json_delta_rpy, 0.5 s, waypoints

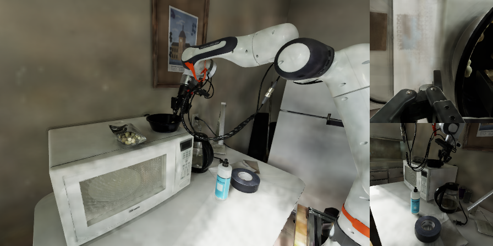R 711 -47 356, 4 37 -93, 11 92 37, 41. Camera 190 538 573, 59 -75 -30, -77 -64 5

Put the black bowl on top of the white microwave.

{"arm": {"position": {"x": -2.0, "y": 1.0, "z": 0.0}, "rotation": {"roll": 0.0, "pitch": 0.1, "yaw": 0.1}, "grip": 0.45}}
